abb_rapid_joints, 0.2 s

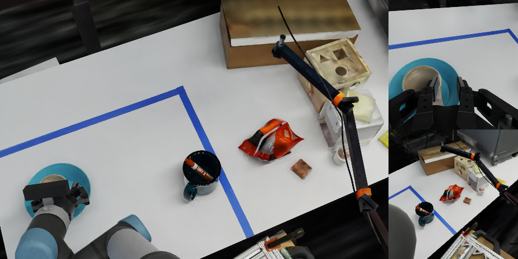R joints -165 -95 153 -189 -113 20, 372 134 163, 68 -23 -69, -27 -96 6, 30. Camera -128 6 1235, 44 -19 -88, -39 -92 0
MoveAbsJ [-165.5,-94.7,153.2,-189.3,-113.3,19.9], vmax, fine, tool0;
g_MoveTo 30.2;

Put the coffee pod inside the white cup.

MoveAbsJ [-180.1,-104.2,155.6,-179.6,-108.5,11.6], vmax, fine, tool0;
g_MoveTo 38.3;
